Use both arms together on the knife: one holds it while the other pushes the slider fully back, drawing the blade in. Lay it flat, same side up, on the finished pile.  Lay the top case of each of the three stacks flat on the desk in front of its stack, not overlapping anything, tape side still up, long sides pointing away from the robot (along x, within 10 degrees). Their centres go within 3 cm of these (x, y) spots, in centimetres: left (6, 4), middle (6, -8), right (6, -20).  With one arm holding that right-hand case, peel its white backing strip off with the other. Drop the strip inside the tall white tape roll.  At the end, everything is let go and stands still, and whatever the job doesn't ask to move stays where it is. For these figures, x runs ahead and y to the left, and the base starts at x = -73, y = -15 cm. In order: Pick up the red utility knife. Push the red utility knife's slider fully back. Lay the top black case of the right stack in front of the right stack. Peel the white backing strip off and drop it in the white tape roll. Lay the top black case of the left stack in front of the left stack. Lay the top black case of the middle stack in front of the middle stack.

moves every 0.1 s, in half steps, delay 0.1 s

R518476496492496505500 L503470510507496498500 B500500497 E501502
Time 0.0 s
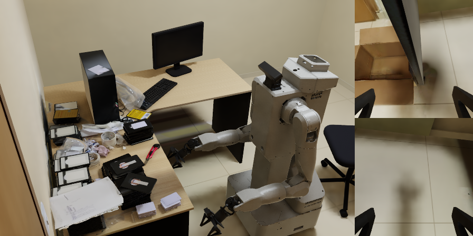C534 R485910708423560480466487593089e632882753 L536912570428560465467515593089e675882632 E500529

R536454494483494511500 L508442518512492496500
R550442493481492512500 L504418525513490499500
R553452500483492511500 L503418527513490500500
R547448494484494509500 L504420525513490499500
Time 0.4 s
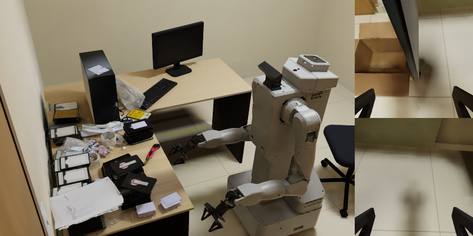C534 R491898707419550470462494593089e638881755 L538900574432566467463508592089e674881633 E500529

R539442493486496508500 L511428521514490497500
R525460494493498502500 L504448512507494498500
R517452494495498502500 L513438505504494495500e552454302
R519444494495498502500 L521420506505492493500e540450304
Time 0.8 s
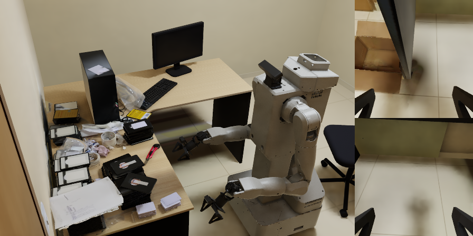C534 R496889705417545466461498592089e644879756 L538891578433567468458501591089e675879626 E500529

R520428492 L522400515505492493500e525448322
R519426490 L523386523505494493500e510446340
R514428490497500501500 L526378522503494492500e500448361
R512424490 L524376522500494494500e489458398
